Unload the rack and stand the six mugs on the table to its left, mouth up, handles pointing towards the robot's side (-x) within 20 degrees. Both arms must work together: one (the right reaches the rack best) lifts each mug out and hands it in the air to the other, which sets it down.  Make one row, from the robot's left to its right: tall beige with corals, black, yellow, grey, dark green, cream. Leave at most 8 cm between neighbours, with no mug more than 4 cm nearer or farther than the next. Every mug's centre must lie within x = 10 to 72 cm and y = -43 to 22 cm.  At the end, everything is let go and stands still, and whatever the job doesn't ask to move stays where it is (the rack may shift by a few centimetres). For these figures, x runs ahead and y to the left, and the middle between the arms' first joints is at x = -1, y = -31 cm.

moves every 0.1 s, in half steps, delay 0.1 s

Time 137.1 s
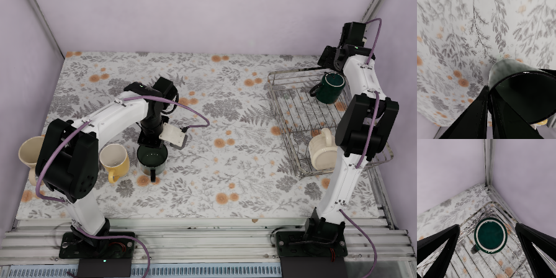C559 R621694442535574558585500448094 L467711370503600505480505402006

R498518478492508507500 L495506493495516504494
R498510483494506506500 L496506495496512503494
R498508483494506506500 L497506496496510503494
R499508486495506504500 L498506499497508501494
R499506486495506504500 L499506497497508501494
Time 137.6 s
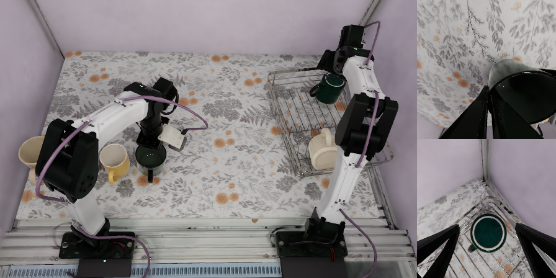C559 R621695442535575556585499447094 L466711370502600504477504403006

R499506486495506504500 L501516498496508498494
R499506486495506504500 L501526498496508495494
R498506487497506505500 L501526498496508495494
R496506486497504505500 L504530500495508493494
R496508486496504507500 L509528505497508489494
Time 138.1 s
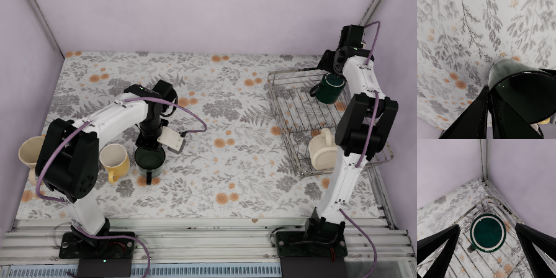C559 R621695442536575556585499447094 L466713369502600502475502403006

R498506487497504505500 L509532505497508489494
R498504487497504505500 L509534505495508488494
R497504489497504505500 L509526505497508489494
R497504489497504505500 L511526506497508489494
R497504489497504505500 L510528503496508491494
